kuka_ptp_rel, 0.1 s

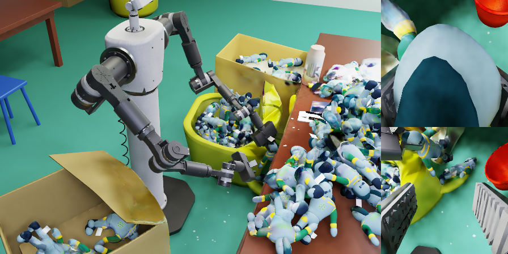R joints -41 80 9 -45 122 29 -39, 599 -19 490, 24 77 -59, 60 -59 -53, 46. L joints -107 -83 136 -69 9 54 -13, 662 304 398, 55 1 -83, -52 -78 -35, 45. Camera 824 -1538 1767, -28 78 -56, 94 34 0

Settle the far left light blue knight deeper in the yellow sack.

R: GRIP(44.0)
L: PTP_REL {A1 -0.16, A2 0.31, A3 -0.37, A4 0.28, A5 -0.70, A6 -0.65, A7 0.15}
L: GRIP(0.0)
